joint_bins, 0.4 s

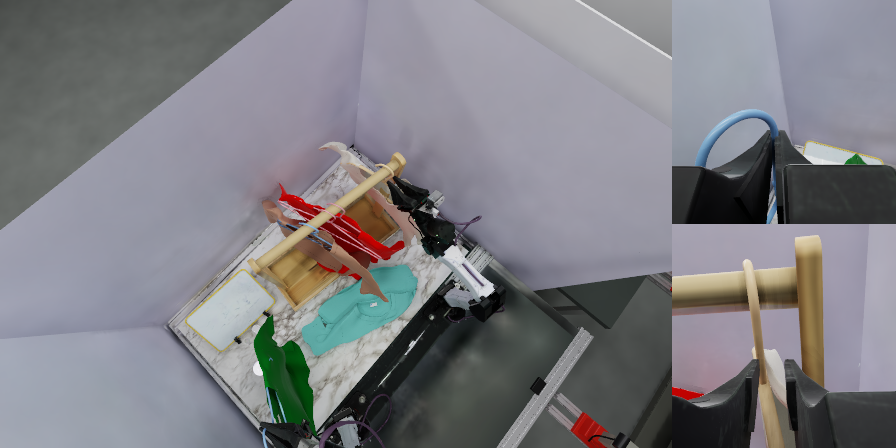R joints -9 77 73 35 -2 6, 435 -361 510, 85 -9 51, -7 -100 -6, 22. L joints -21 77 141 -47 -40 16, 241 337 646, 91 34 23, 37 -92 -10, 5. Camera 286 58 1478, 19 -20 -96, -73 -68 0

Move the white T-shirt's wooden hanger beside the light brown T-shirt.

128 127 127 128 128 128 63 128 128 128 128 128 128 0
